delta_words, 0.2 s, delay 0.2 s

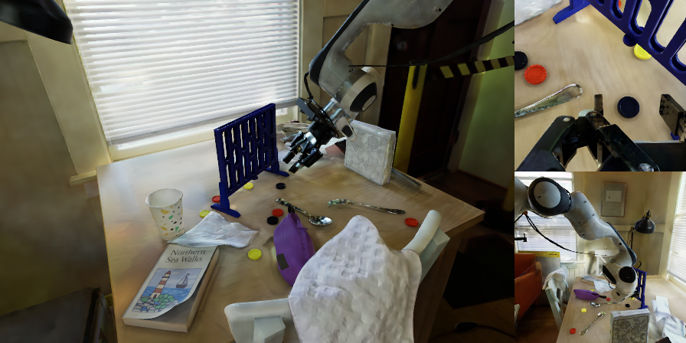R 73 429 833, -69 71 -12, -22 -6 97, 59. Camera 510, -3 47 88, 100 6 0

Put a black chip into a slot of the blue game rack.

R left 27 down 33 away 11 tipnear 2 cw 6 tipleft 1 open 1
